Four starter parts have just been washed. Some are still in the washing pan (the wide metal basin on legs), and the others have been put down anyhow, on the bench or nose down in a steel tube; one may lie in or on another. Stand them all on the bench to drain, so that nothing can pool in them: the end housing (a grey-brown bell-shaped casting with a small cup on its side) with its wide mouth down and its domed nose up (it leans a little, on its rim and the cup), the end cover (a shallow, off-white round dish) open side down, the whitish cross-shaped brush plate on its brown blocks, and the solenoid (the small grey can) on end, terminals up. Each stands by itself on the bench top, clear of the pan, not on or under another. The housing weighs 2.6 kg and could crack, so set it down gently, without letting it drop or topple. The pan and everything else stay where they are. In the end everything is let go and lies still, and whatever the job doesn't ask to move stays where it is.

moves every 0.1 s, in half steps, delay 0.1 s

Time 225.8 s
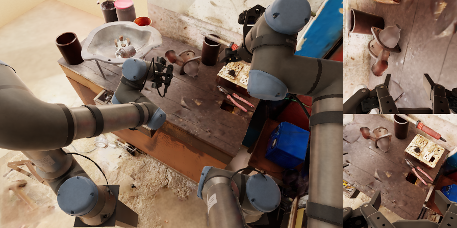C559 R554628379502587549600498500088 L494689424533572560470569434055

L613578559528556530500
L613580559529556528500
L613578559531556529500
L602578561525544523500
L589576562519532518500
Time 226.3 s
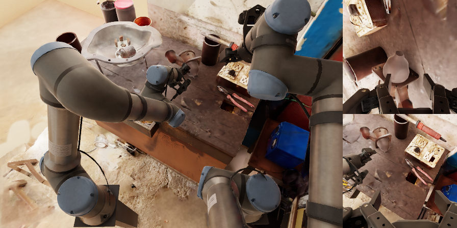C559 R554628379502587549600498500088 L516705436542568560436569467055

L560562551509516509500
L538548540505506504500
L516524519
L507512510
hold
